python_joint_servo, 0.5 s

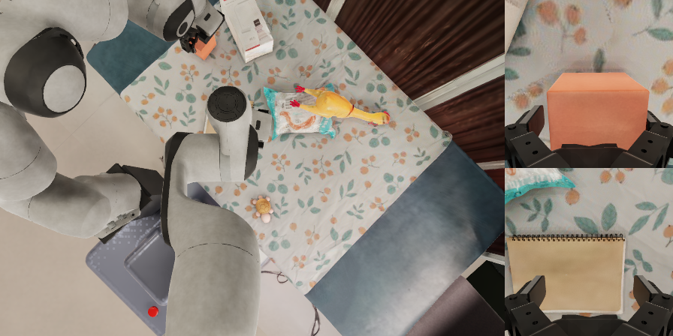R joints 20 12 21 -129 -7 140 54, 400 110 140, 0 0 -100, -79 -62 0, 85. L joints 25 28 -5 -122 5 150 50, 543 439 40, 0 1 -100, -98 -18 0, 85. Camera 332 -28 974, 4 5 -100, 73 -69 0
right.servo_j([0.357, 0.208, 0.372, -2.258, -0.120, 2.450, 0.934])
right.gripper.move(0.085)
left.servo_j([0.430, 0.490, -0.092, -2.124, 0.089, 2.613, 0.876])
left.gripper.move(0.085)

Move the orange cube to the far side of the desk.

right.servo_j([0.360, 0.224, 0.372, -2.249, -0.132, 2.454, 0.950])
left.servo_j([0.430, 0.469, -0.093, -2.144, 0.085, 2.609, 0.878])
